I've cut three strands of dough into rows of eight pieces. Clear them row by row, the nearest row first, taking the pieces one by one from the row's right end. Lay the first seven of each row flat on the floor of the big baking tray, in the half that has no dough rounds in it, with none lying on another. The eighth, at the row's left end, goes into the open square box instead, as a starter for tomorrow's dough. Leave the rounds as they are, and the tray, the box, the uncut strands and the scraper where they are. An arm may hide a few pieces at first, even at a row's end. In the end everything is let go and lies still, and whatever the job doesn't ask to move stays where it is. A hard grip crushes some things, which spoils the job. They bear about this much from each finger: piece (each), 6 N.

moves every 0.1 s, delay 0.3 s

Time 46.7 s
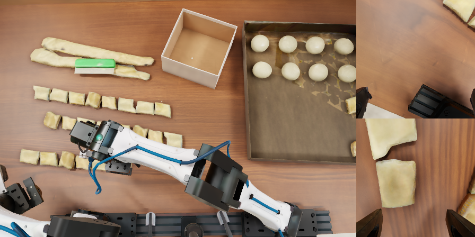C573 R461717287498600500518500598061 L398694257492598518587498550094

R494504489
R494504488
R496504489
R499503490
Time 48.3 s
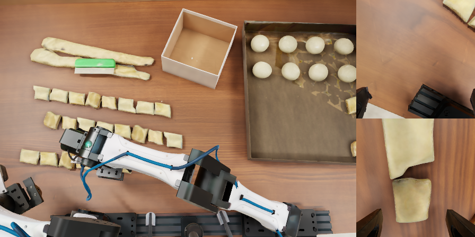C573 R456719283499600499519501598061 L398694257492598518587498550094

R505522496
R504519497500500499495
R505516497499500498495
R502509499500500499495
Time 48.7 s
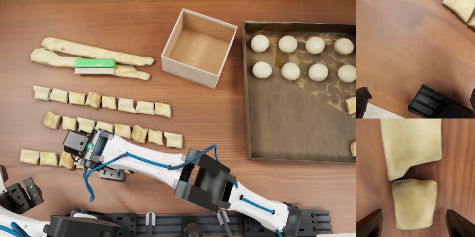C573 R458723283501600499519501598061 L398694257492598518587498550094

R499503501500500501495
R498501501501500501495
R499501501501500501495
R499501501501500501495
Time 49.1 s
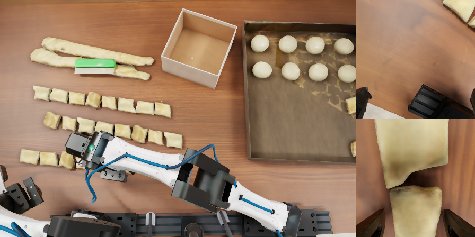C573 R458726282501600498519501598055 L398694257492598518587498550094

R499500501500500501495
R499501501500500501495
R499501501500500501495
R499500500500500501495
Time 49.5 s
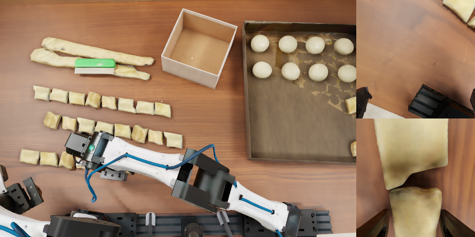C573 R458726282500600499520501598047 L398694257492598518587498550094

R501500500500500500495
R502501500500500500495
R502501500500500500495
R502499500
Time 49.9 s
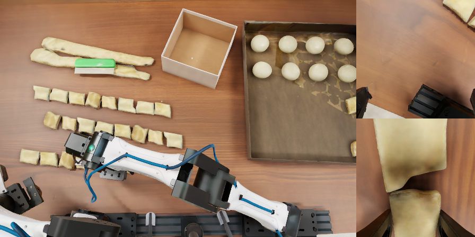C573 R457726283499600499520501598041 L398694257492598518587498550094

R501498500
R502498500
R501498500
R502491500
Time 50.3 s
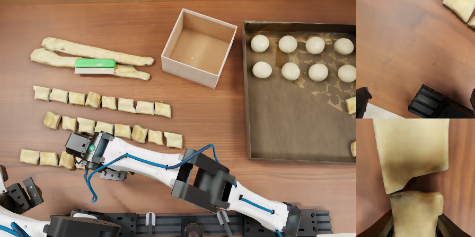C573 R457727282499600499520501598037 L398694257492598518587498550094

R503484501
R501470501502500503500
R499456502503500506500
R495458503503500507500
R495466503503500506500
R496480503502500504500
R497486502502500503500
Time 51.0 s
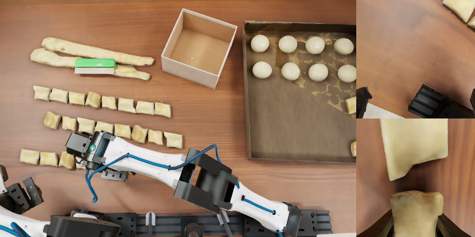C573 R458723282499600499520501598037 L398694257492598518587498550094

R497487502501500503500
R498487502
R497487502501500503500
R497489502
R498493502
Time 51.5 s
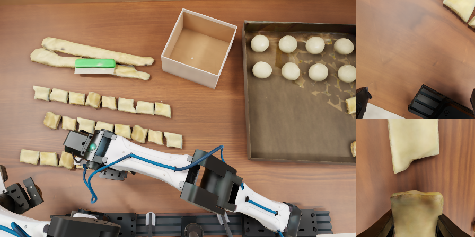C573 R458719282497600500520501598037 L398694257492598518587498550094

R499497502
R498498501
R498498501
R498498501
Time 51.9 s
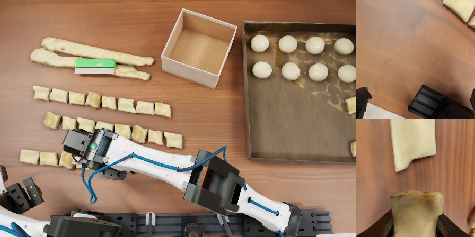C573 R458716282495600500520501598037 L398694257492598518587498550094

R498498501
R497498501
R498499500
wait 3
R504501501
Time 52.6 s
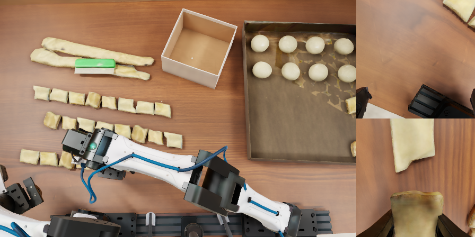C573 R457715282494600500520501598037 L398694257492598518587498550094

R508500501
R516499501
R521500501
R529501504500502499500
R535502506500503498500
R541501507499504498500
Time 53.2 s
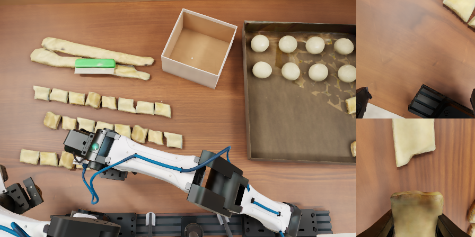C573 R459714282494600501520501598037 L398694257492598518587498550094

R544501507500505498500
R547501507500506498500
R547501506499507498500
R547502507499508497500
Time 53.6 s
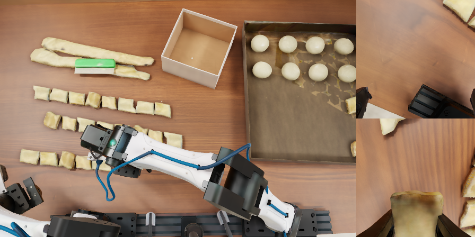C573 R469712284494600501524500597037 L398694257492598518587498550094

R547503507499509498500
R547504506499510498500
R547503505499510498500
R547503505499511498500
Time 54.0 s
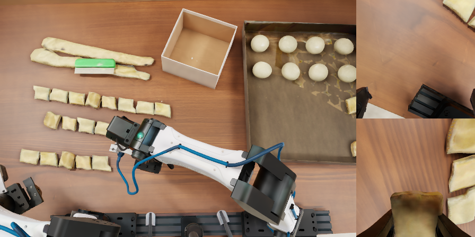C573 R484710286494600502532500595037 L398694257492598518587498550094

R547504505499511498500
R547504504498512497500
R547505504498512497500
R547505503498513497500
